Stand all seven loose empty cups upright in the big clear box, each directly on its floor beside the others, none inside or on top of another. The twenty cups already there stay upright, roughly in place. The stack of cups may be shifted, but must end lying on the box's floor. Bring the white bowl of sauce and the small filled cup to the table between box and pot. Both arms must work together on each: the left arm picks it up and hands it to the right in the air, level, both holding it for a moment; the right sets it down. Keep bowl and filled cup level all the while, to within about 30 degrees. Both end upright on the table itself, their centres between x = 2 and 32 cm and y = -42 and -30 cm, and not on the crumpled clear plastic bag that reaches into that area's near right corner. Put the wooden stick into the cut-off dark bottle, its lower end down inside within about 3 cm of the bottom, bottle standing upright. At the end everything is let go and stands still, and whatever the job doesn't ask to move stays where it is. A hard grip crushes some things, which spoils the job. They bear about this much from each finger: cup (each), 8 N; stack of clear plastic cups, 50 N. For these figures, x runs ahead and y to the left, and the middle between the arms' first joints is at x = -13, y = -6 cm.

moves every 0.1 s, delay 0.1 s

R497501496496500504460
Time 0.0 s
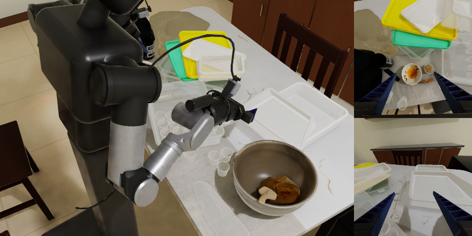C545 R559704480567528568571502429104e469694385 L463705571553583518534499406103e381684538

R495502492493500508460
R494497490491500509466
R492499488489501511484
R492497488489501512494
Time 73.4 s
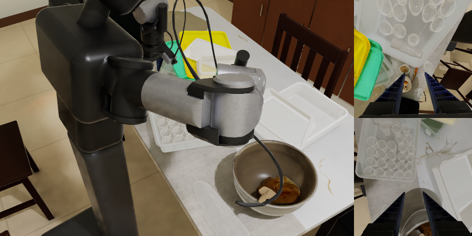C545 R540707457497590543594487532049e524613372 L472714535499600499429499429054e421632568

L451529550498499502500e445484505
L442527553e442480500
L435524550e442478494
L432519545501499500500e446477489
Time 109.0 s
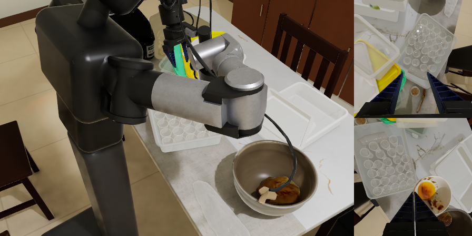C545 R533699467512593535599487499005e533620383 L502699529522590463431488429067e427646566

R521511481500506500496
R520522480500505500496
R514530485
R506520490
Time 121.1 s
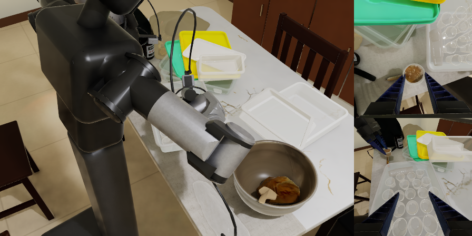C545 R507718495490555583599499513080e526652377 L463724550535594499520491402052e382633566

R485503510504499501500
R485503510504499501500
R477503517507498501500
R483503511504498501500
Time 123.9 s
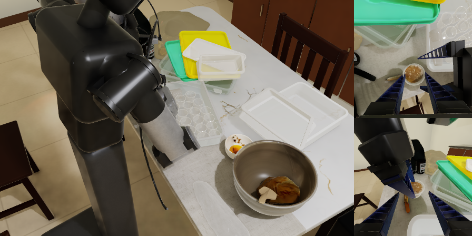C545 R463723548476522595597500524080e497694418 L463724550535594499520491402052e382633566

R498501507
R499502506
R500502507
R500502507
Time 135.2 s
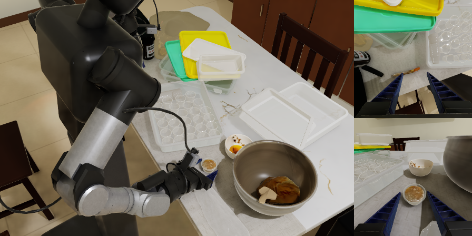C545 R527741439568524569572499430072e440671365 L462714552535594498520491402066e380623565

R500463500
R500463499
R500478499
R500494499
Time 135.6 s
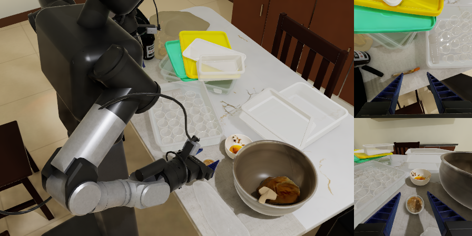C545 R527728439568524570572499430072e438664361 L462714552535594498520491402066e380623565

hold
hold
L498502502498496501500e500501500
L495508506494487503500e501503501
L490516512489476506500e503507502
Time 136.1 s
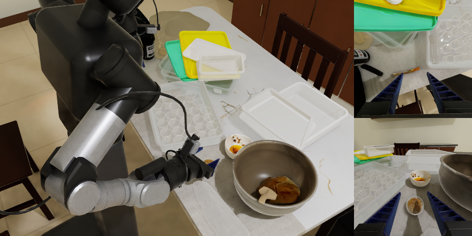C545 R527727439568524570572499430072e437663360 L461715553534594498526489404066e380624565

L486522515484466509500e504511503
L483526517481458512500e506513503
L482528518480453514500e507514503
L482527518480450515500e508514503
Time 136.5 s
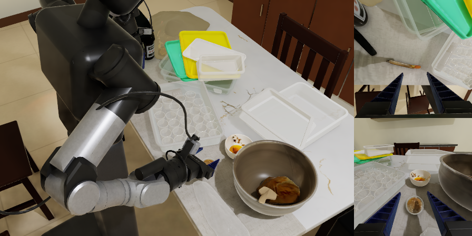C545 R527727439568524569572499430072e437663360 L455724558523597489574475437066e382628566

L483526516481450515500e507514503
L484524516483453515500e507513502
L486520514485458514500e507512502
L490516513488464511500e506510501
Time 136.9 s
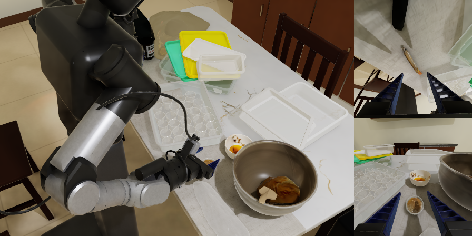C545 R527727439568524569572499430072e437663360 L449734564515595474599487510066e385633567

L493512510491473508500e504508501
L496507507495484505500e503505501
L499503502498494502500e502502500
hold
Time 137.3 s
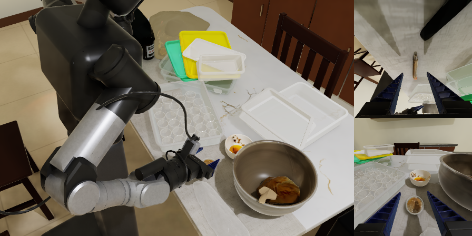C545 R527727439568524569572499430072e437663360 L446738568515594469590499543066e386636567

hold
hold
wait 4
L500506500500501501470
L500512500500502501470
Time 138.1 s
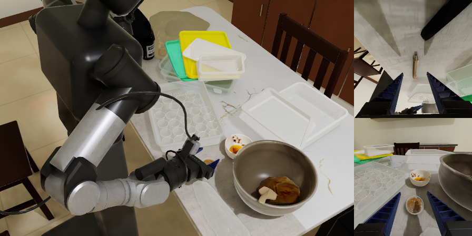C545 R527727439568524569572499430072e437663360 L446738568515594469590500543060e387636568

L500512500500502500482
L499512500
L499514500
L498511500
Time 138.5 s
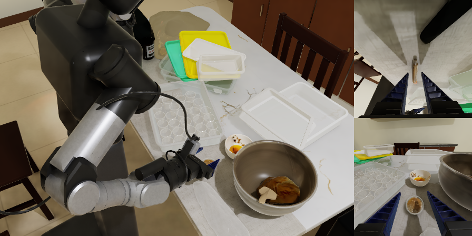C545 R527727439568524569572499430072e437663360 L447743567515594468591500541036e388640568

L498505501500500500464
L499502501500500500464
L499501500500500500479
L500500500500501500487
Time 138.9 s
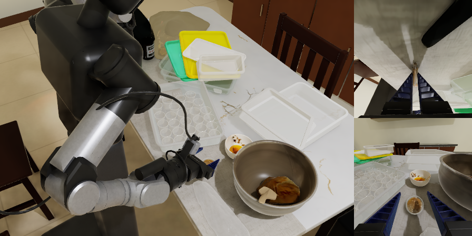C545 R527727439568524569572499430072e437663360 L446745568514594468591500542014e389641568

L500500500500501500487
L499500500500500500487
L500486502501500501490
L501472504502500501490
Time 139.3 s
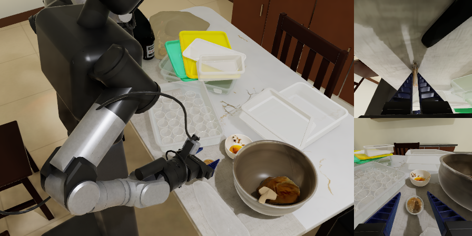C545 R527727439568524569572499430072e437663360 L446745568514594468591500541014e389641568

L504470511509499503490
L504475514514498507490
L507475513515499507490
L507475515516499507490
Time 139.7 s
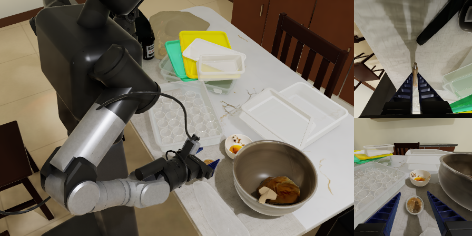C545 R527727439568524569572499430072e437663360 L447735572508598480590501544014e388633568

L506475516516499508490
L506475516515499508490
L507475516515499507490
L506476516516499507490
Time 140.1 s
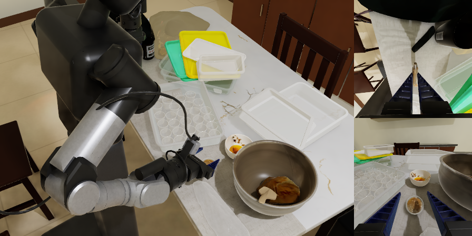C545 R527727439568524569572499430072e437663360 L449724580495600506588502548014e392628569

L507475517516499508490
L507474517515499508490
L508471520515498508490
L507469521515497509490
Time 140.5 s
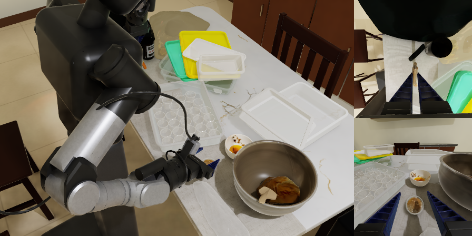C545 R527727439568524569572499430072e437663360 L450713588482594529586501551014e400628570

L508468523515497509490
L508468523515497509490
L508468523515497509490e531489497
L507469524515497509490e531486495
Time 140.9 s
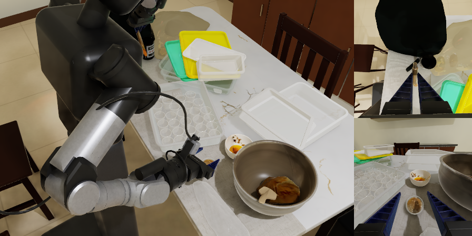C545 R527727439568524569572499430072e437663360 L453702597469583546584502554014e410629570

L505478521512498506490
L504490515507499504490
L503494513505499504490
L503494512504499503490e513489496
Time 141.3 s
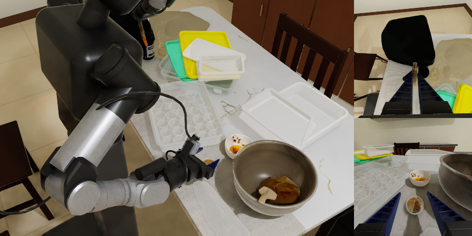C545 R527727439568524569572499430072e437663360 L455693605460572557583501556014e420626569

L502495511504499502490e511486496
L502493512505499502490
L503495510504499502490
L502496507502499502490
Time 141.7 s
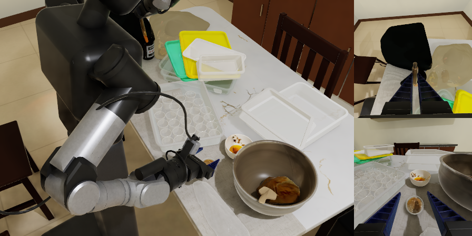C545 R527727439568524569572499430072e437663360 L456691610457566561582500557014e425623567

L501498506502500502490e508490496
L501498507e509488495
L501497508503500501490
L502498507
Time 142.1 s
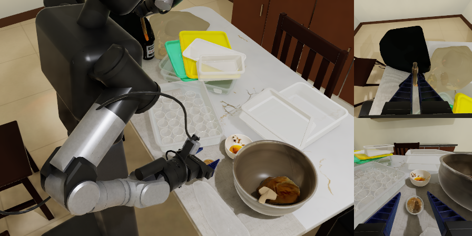C545 R527727439568524569572499430072e437663360 L457691612455564563582501557014e428621566

L502499506501499501490
L501499506e508495496
L501499505502500501490e507494496
L501497505
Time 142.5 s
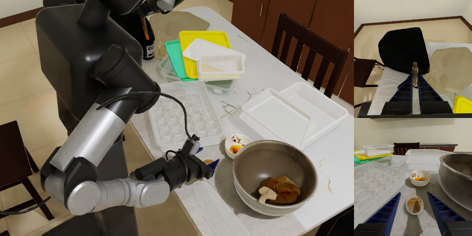C545 R527727439568524569572499430072e437663360 L458691615454563563581501558014e430620565

L501499504
L501499504501500501490
L501499504
L501499504
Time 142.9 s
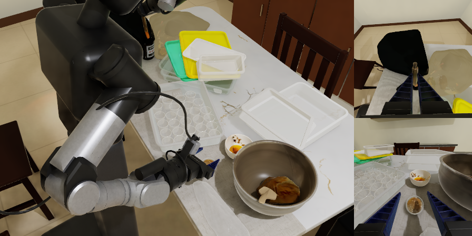C545 R527727439568524569572499430072e437663360 L458690616454560565582501558014e432620565

L500499504501499501490
L500500503
L500500503
L500499504501500501490
